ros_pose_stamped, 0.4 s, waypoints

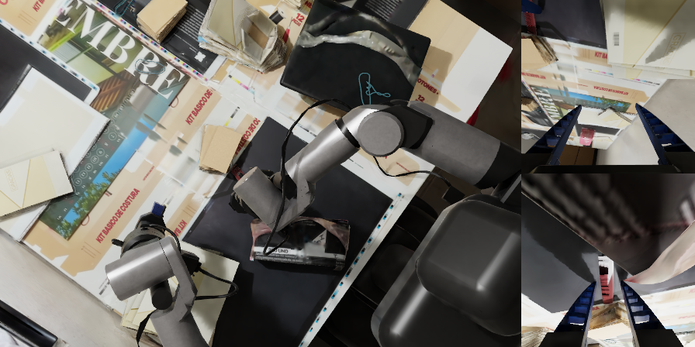R 425 42 13, 17 -4 -98, 28 96 1, 45. L 544 263 173, 28 -1 -96, -21 97 -8, 102. Camera 354 109 1352, 5 -8 -100, -82 -57 1
right_pose: {position: {x: 0.4247, y: 0.0422, z: 0.0132}, orientation: {x: 0.141, y: 0.986, z: -0.010, w: 0.089}}
right_gripper: {position: 0.0447}
left_pose: {position: {x: 0.5443, y: 0.2631, z: 0.1725}, orientation: {x: -0.112, y: 0.983, z: -0.022, w: 0.142}}
left_gripper: {position: 0.1022}

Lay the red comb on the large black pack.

right_pose: {position: {x: 0.4240, y: 0.0406, z: 0.0142}, orientation: {x: 0.141, y: 0.986, z: -0.010, w: 0.089}}
right_gripper: {position: 0.0141}
left_pose: {position: {x: 0.5442, y: 0.2632, z: 0.1724}, orientation: {x: -0.112, y: 0.983, z: -0.022, w: 0.142}}
